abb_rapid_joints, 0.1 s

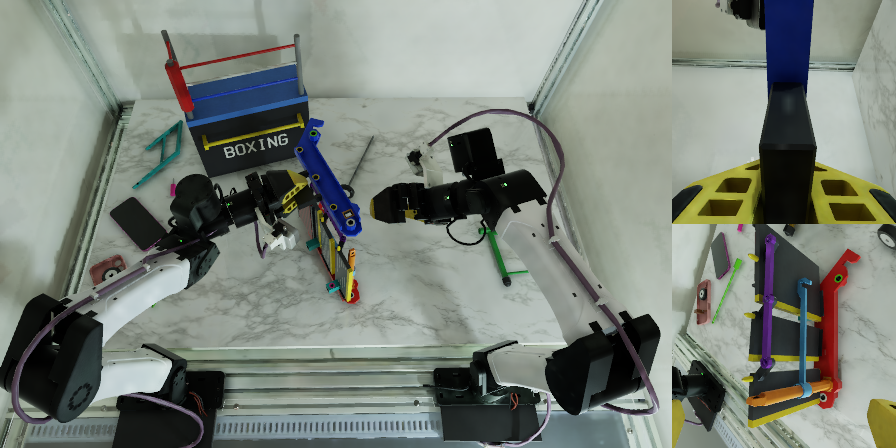R joints 19 73 69 -52 -38 14, 261 -115 245, 24 72 -65, 36 -69 -63, 92. L joints -24 72 36 37 39 90, 294 46 281, 42 -91 2, 0 -2 -100, 14. Camera -170 -5 946, 50 -1 -87, -1 -100 1
T_ROB_R: MoveAbsJ [18.7,72.6,68.6,-51.6,-38.1,14.0], vmax, fine, tool0;
T_ROB_R: g_MoveTo 92.2;
T_ROB_L: MoveAbsJ [-24.3,72.2,35.9,37.3,39.1,89.6], vmax, fine, tool0;
T_ROB_L: g_MoveTo 13.9;

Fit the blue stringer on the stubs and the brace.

T_ROB_R: g_MoveTo 92.5;
T_ROB_L: MoveAbsJ [-26.4,72.9,31.7,41.1,37.8,91.3], vmax, fine, tool0;
T_ROB_L: g_MoveTo 0.0;
